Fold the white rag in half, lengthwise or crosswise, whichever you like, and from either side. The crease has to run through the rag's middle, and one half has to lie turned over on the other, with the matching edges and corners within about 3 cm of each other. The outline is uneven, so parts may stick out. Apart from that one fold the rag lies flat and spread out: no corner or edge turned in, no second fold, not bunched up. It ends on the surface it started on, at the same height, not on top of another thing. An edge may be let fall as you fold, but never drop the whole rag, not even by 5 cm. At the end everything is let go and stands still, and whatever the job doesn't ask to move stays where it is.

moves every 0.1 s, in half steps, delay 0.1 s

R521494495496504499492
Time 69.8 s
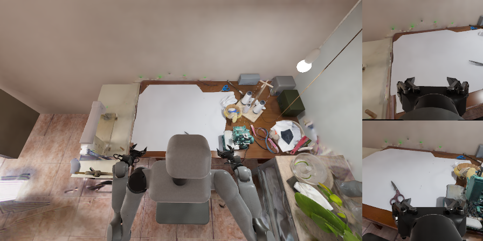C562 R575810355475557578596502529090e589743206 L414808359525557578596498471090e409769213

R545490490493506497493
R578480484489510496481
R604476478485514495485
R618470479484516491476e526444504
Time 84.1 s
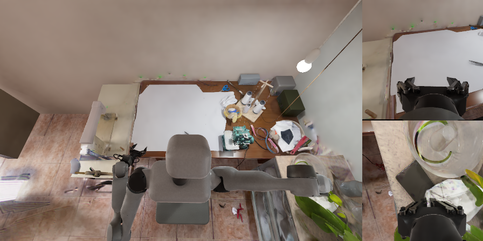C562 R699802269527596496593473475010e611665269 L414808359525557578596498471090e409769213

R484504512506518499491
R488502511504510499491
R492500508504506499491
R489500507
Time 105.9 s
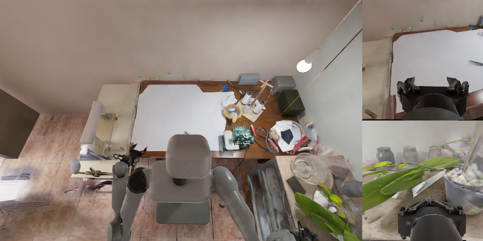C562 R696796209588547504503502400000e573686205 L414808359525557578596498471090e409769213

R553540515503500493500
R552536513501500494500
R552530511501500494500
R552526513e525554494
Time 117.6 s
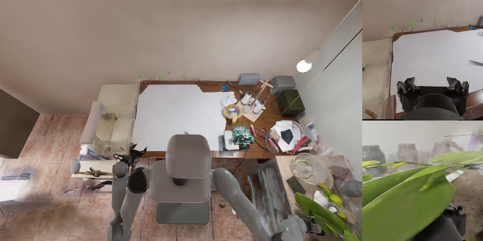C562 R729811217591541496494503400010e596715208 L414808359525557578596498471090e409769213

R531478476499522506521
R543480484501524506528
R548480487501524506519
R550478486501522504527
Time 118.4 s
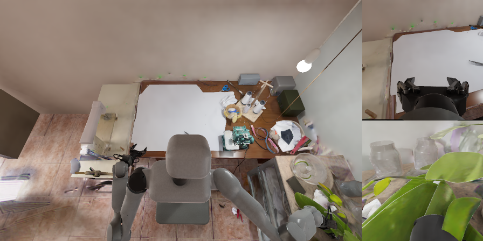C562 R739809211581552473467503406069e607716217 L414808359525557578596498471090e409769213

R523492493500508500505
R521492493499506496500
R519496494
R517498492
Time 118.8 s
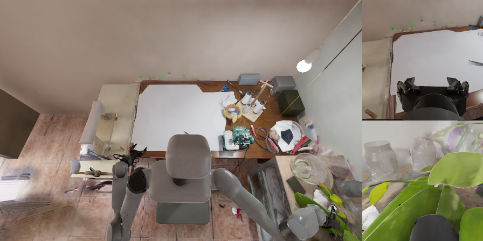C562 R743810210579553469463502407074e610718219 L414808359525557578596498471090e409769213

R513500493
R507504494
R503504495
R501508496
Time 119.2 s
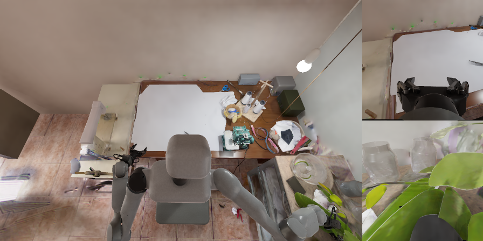C562 R745810209580551469462503407075e611720221 L414808359525557578596498471090e409769213

R499512496
R498510498500502502495
R496510499501502504495
R494510499501502504494
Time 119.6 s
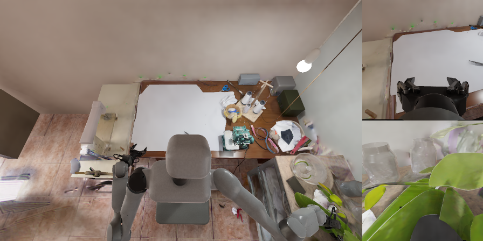C562 R745811209580551469462503407074e611721221 L414808359525557578596498471090e409769213

R493510497500502502494
R493510495500502502494
R493510495501502504494
R492510494501502504494
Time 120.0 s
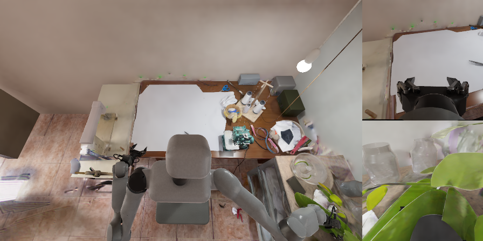C562 R746811210581550469462504408068e611721221 L414808359525557578596498471090e409769213

R492510494501502504494
R492510492499502504494
R490510490499502504494
R490510490499502504494e494506493
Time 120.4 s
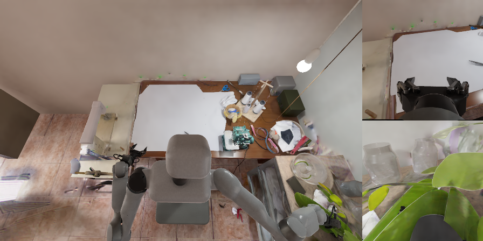C562 R746810211581551469462504407063e611721221 L414808359525557578596498471090e409769213

R489510488498502502494
R489512488500504502494
R489512486501504504494
R489512486501504504494
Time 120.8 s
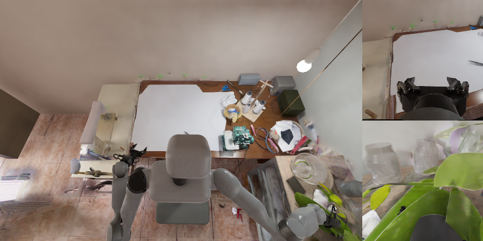C562 R746810211581550470463504407057e611722221 L414808359525557578596498471090e409769213

R488512484499504504494
R488512482499504504494
R488510482499504504494
R488512482499504504494
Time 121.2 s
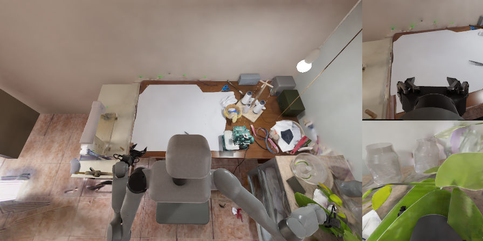C562 R746810212581550470463504407052e611722221 L414808359525557578596498471090e409769213

R487512480499504504494
R487512480499504504494
R487512478499504504494
R487512478499504504494
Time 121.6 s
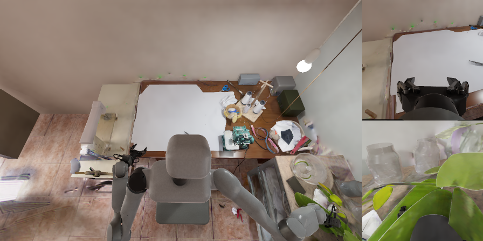C562 R746810212581550470463504407047e611722221 L414808359525557578596498471090e409769213

R487512478499504504494
R487512478499504504495
R485512479499504504495
R487512478499504504507
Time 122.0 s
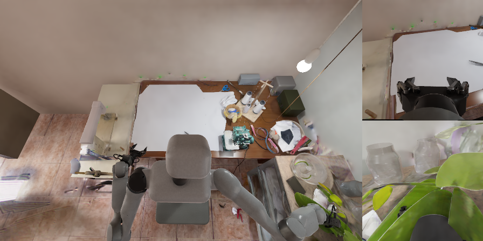C562 R746810212581550470463504407044e611722221 L414808359525557578596498471090e409769213

R487512480499504504500
R487512480499504504500
R487512480499504504500
R487512480499504504500
R487512480499504504500
R487512480499504504500
R487512480499504504500
R487512480499504504500
R487512480499504504500
R487512480499504504500
R487512480499504504500
R487512480499504504500
R487512480499504504500
R487512480499504504500
R490508490499504504500
R493504497499504504500
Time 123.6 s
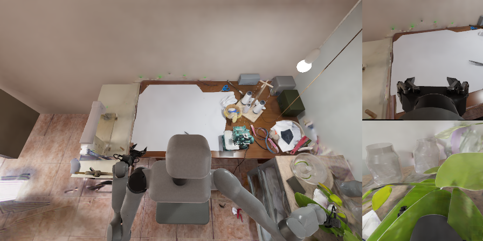C562 R746810212581550470463504407043e611722221 L414808359525557578596498471090e409769213

R493504497
R487504497498502502507
R483506498
R483506498
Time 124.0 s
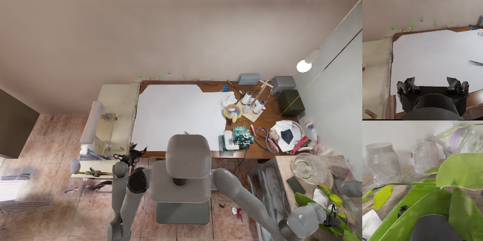C562 R746810212580551469462503407041e611721221 L414808359525557578596498471090e409769213

R483506496501502504507
R481506496
R483506496
R487506495
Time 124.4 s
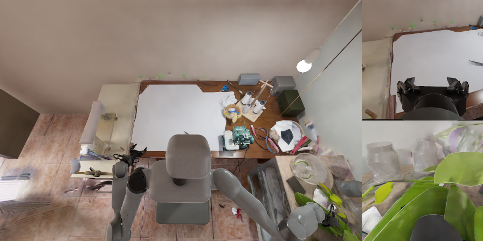C562 R743810212580551469462503408039e610720220 L414808359525557578596498471090e409769213

R488506494
R491506496
R491506496
R493506495
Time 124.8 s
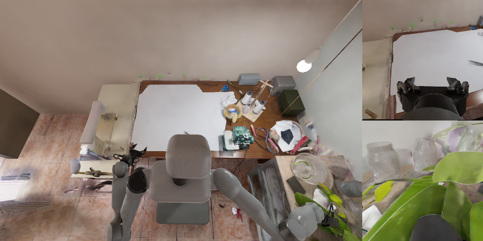C562 R743810212580551469462503408039e610720219 L414808359525557578596498471090e409769213

R493506495
R493506495
R493506495
R493506495
R493506495
R495506495
R495506495
R493506495
R493506495
R495506495
R495504497500502502507
R495504497
R491504496
R485504495500502502507
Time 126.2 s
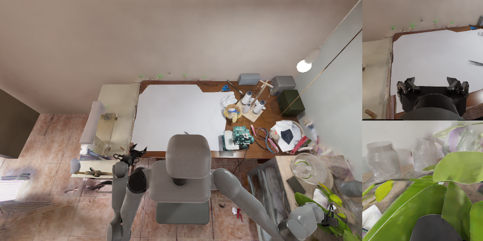C562 R742810212580551469462503408037e610720219 L414808359525557578596498471090e409769213

R483504496
R483504498
R485504497500500502507
R489504496
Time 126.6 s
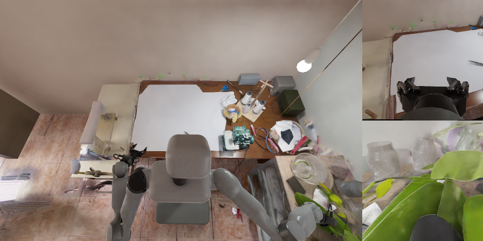C562 R740810213580551469462503408035e609719218 L414808359525557578596498471090e409769213

R493504495
R495504495
R495504495
R495504495
R495502495
R495502495
R495504495
R495504495
R495504495
R495504495
R495502495
R495502495
R495504495
R497496497
R498490498
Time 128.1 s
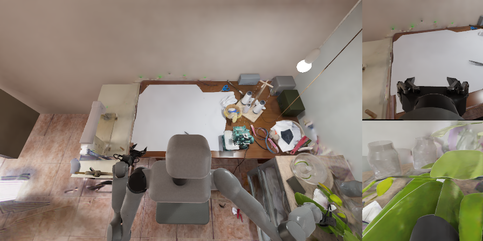C562 R740810213580552469463503407033e608718218 L414808359525557578596498471090e409769213

R498484498500502500514
R497478497500502498510
R483480496499490494506
R470482493497480488500
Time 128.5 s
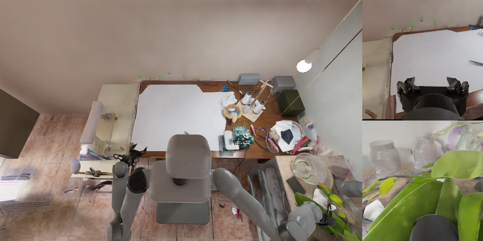C562 R738809214580552471464503407043e607717216 L414808359525557578596498471090e409769213

R460488478497480488500
R464490477498484490500
R473490482498488492500
R484490485499494494500
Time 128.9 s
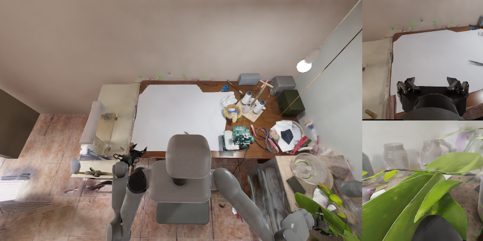C562 R732808214587547483479504402043e599714210 L414808359525557578596498471090e409769213

R491488486497494495500
R492486492499492494500
R489488488499494494500
R491486486499494494500
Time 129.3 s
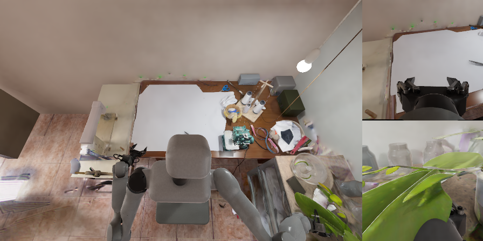C562 R729808214589545488485503401043e595713208 L414808359525557578596498471090e409769213

R491488490499494494500
R491486488498496492500
R493488489499496494500
R500490490
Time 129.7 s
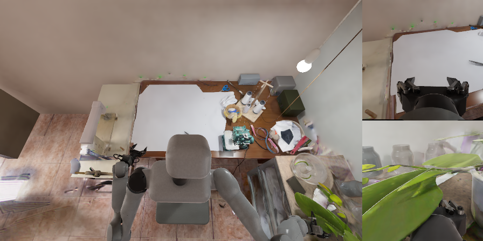C562 R726808214590542493491503400043e593713206 L414808359525557578596498471090e409769213

R504488491
R506488492
R506488492
R506488492
R505490495
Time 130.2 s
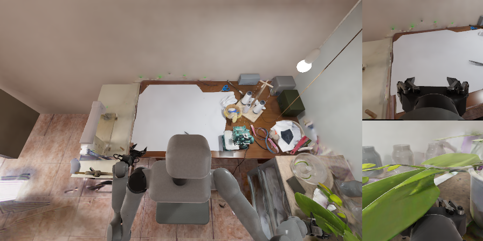C562 R726808213590542493491503400043e592713205 L414808359525557578596498471090e409769213

R503492497
R503496497
R502498498
hold
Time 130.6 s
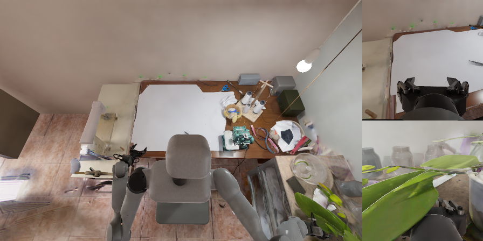C562 R726807212591541493491503400043e591712205 L414808359525557578596498471090e409769213

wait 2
R470496503499496496505
R442492505498490492505
R451504499500494498500
R447502494501494496507
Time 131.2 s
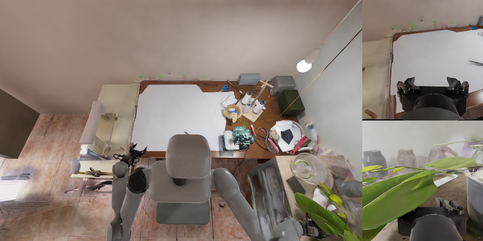C562 R720806214593538496495503400047e588711203 L414808359525557578596498471090e409769213

R437496504500490492506
R448506496
R449504500501494496511e447516475
R438496508500490490511e432524471
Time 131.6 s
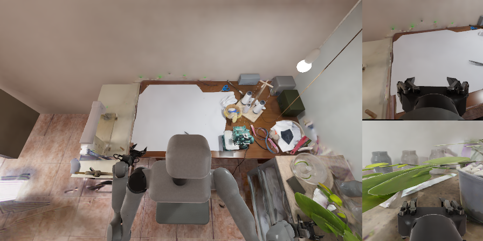C562 R711805214594534502501502400054e580710200 L414808359525557578596498471090e409769213

R450504497503496493508
R455506500503496495516
R455502510502492491514
R450508507503494493509e447526483
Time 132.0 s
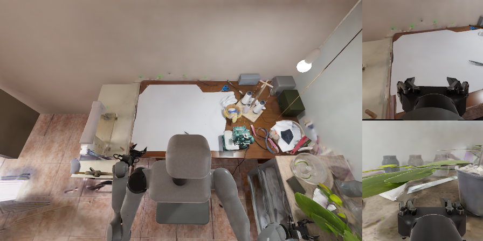C562 R702803216596527507507502400070e571713196 L414808359525557578596498471090e409769213

R469508501e456526486
R475504500502498498514
R477500505501496496514
R474504504501498496510
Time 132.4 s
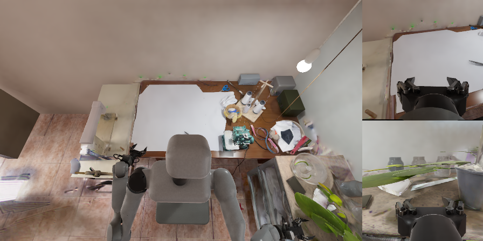C562 R696804217597524511510502401082e564716194 L414808359525557578596498471090e409769213

R478506503502498498500e470520493
R482506504e470520495
R486502501502498498500
R486500503
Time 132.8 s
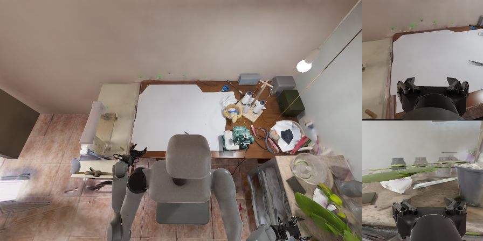C562 R692804218597522513512502401088e559719193 L414808359525557578596498471090e409769213

R486504501502498498500
R486504501
R490506500
R496504501e491508498
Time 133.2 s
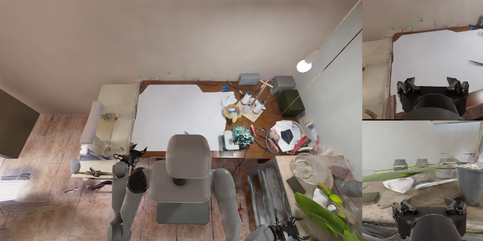C562 R690804218597520514514502401088e557719192 L414808359525557578596498471090e409769213

R498502502e494508499
hold
hold
R499502504
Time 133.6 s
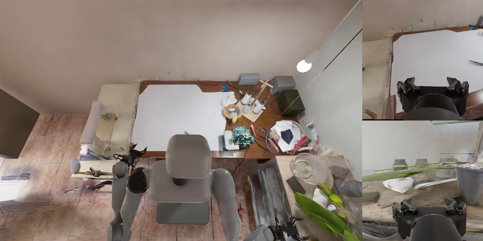C562 R689804218597520514514502401088e556720192 L414808359525557578596498471090e409769213

R498502502
hold
hold
hold
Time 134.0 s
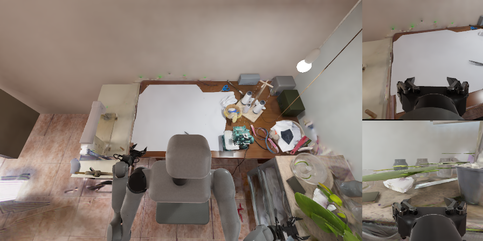C562 R689804218597520514514503401088e556720192 L414808359525557578596498471090e409769213

hold
hold
hold
hold
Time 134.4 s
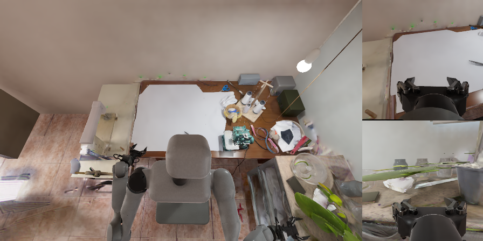C562 R689804218597520514514503401088e556720192 L414808359525557578596498471090e409769213

hold
hold
hold
hold
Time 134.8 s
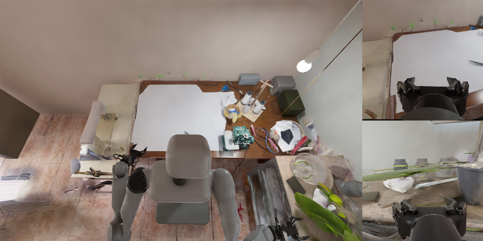C562 R689804218597520514514503401088e556720192 L414808359525557578596498471090e409769213

hold
hold
hold
hold
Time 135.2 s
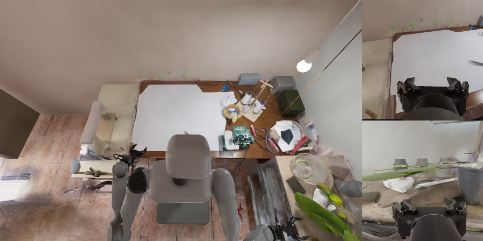C562 R689804218597520514514503401088e556720192 L414808359525557578596498471090e409769213

done
